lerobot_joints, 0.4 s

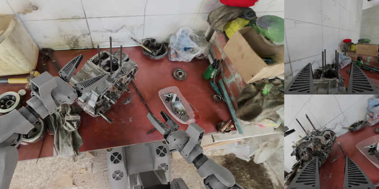R joints -144 -14 -9 -140 32 -9 6, 353 -41 130, 86 45 -26, 24 -79 -56, 82. L joints 111 38 -30 -126 -44 22 -45, 502 201 318, 69 -71 -9, -72 -70 1, 119. Camera 109 116 830, 45 -13 -88, -15 -99 8
{"right_j1.pos": -144.3, "right_j2.pos": -14.2, "right_j3.pos": -9.1, "right_j4.pos": -140.0, "right_j5.pos": 31.9, "right_j6.pos": -8.9, "right_j7.pos": 6.3, "right_grip.pos": 68, "left_j1.pos": 111.3, "left_j2.pos": 37.8, "left_j3.pos": -29.6, "left_j4.pos": -125.6, "left_j5.pos": -43.6, "left_j6.pos": 22.0, "left_j7.pos": -44.8, "left_grip.pos": 99}

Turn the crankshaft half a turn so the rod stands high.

{"right_j1.pos": -126.8, "right_j2.pos": -25.2, "right_j3.pos": -14.7, "right_j4.pos": -125.5, "right_j5.pos": 1.6, "right_j6.pos": 6.8, "right_j7.pos": 9.1, "right_grip.pos": 52, "left_j1.pos": 111.3, "left_j2.pos": 37.8, "left_j3.pos": -29.6, "left_j4.pos": -125.6, "left_j5.pos": -43.6, "left_j6.pos": 22.0, "left_j7.pos": -44.8, "left_grip.pos": 100}
